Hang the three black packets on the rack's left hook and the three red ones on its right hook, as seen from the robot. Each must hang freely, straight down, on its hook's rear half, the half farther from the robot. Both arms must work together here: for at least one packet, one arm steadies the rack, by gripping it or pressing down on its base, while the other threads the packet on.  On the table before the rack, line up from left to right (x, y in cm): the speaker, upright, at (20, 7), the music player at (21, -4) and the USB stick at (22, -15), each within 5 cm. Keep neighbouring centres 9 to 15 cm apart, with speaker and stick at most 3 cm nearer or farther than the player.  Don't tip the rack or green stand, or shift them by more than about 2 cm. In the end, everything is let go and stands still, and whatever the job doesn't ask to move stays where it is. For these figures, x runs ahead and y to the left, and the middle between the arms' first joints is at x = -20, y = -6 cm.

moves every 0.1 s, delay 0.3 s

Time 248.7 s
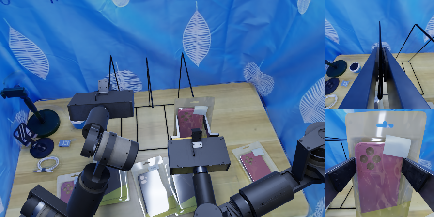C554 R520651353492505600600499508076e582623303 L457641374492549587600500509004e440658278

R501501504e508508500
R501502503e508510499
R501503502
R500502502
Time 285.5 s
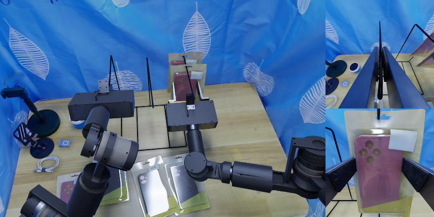C554 R518658394491490599600499509077e584639299 L457641374492549587600500509004e440658278

R499500510e495508496
R499501509501500500490
R499500507
R499501503501500500514 L500500500500500500540
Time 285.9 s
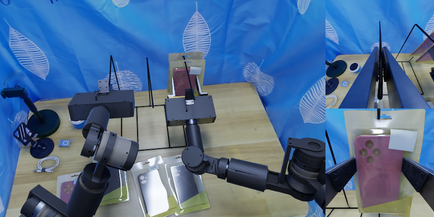C554 R518658399491488599600499509077e581640298 L457641374492549587600500509004e440658278

R500500500500500500509 L500500500500500500540
L501500500500501500540
L500500500500501500540
L500500500500500500529
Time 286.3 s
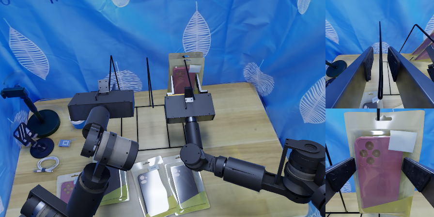C554 R518658401491487599600499509083e579641298 L457641374492549587600500509033e440658278

L500500500500500500509
hold
hold
hold
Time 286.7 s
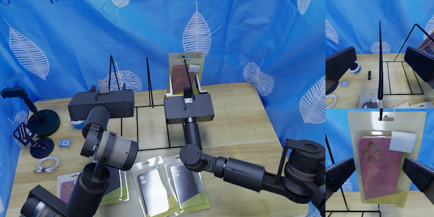C554 R517659401490487599600499510085e579641298 L457641374493549587600500509085e440658278

hold
R500500498
R500500495
R501500494
R501500495
R501500495
R500500495e504508497
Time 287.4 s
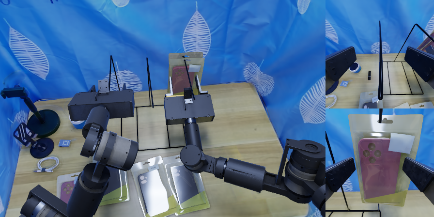C554 R517658400491487599600499509085e580641298 L457641374493549587600500509086e440658278

R500501496e503508497
R501498494 L500496500
R501493490 L500492500
R502494492 L500493500
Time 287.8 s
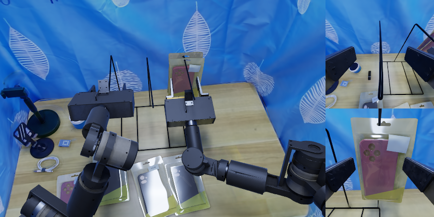C554 R518658398491487599600499509085e582642297 L457641374493549587600500509086e440658278

R501498497 L500497500
L501499500
hold
hold
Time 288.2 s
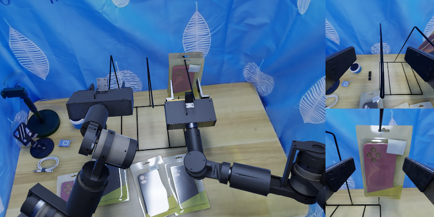C554 R518657394491488599600500509085e584643298 L457639374492549587600500509086e440657279

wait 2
L493495498e500499501
L475483494502497501500e500498501
L451470488505494501500e499498501
L431465480506491501500e498499502
L418469471505488501500e497498503
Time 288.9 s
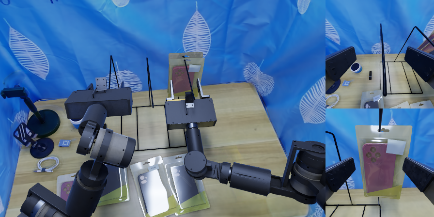C554 R518657394491488599600500509085e584643298 L455637373492549587600500509086e440657279

L415479464503486500500e497498503
L422490462502487499500e497498502
L439498465500489498500e498499502
L463502477500493498500e499498502
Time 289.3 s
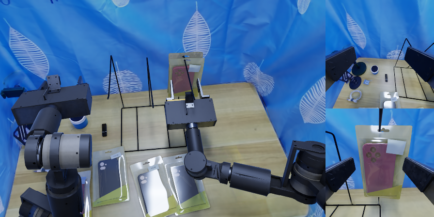C554 R518657394491488599600500509085e584643298 L425623362478542588597501523086e440656280

L486501491e500500500
L497500498
hold
hold
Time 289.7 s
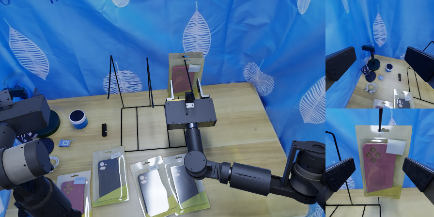C554 R518657394491488599600500509085e584643298 L404622350468542585593499536086e439655281

hold
R501501500e500500500
R502503500498501501500e500499501
R503507501496502501500e500497501
R505510501494502501500e501495502
R506514500492502501500e503494503
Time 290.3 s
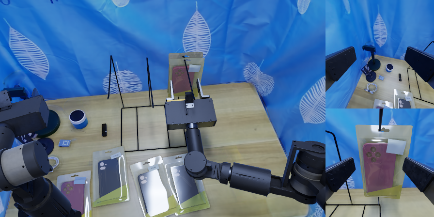C554 R518657394491488599600500509085e584643298 L403622350468542585593499536086e439655280

R506517499490503501500e502492504
R506520497488503501500e502491504
R506522495486503501500e503490504
R505525492485503500500e503489504
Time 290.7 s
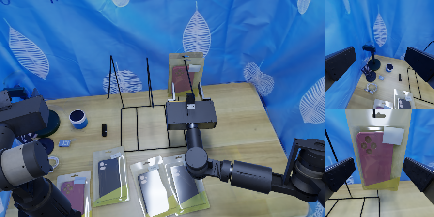C554 R520662395495498600600502505085e585641299 L403622350468542585593499536086e439655280

R504527488484502500500e502487505
R502528483482501500500e503486505
R501527479481501500500e503487504
R500527475481501500500e502487504
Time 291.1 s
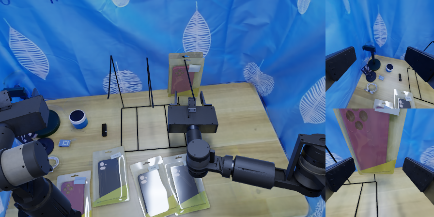C554 R522673392499520598600502501085e585636300 L403622350468542585593499536086e439655280

R498526471481500499500e502486504
R497525466480498499500e503485504
R496522462480497499500e504485504
R496519460480497499500e502485503
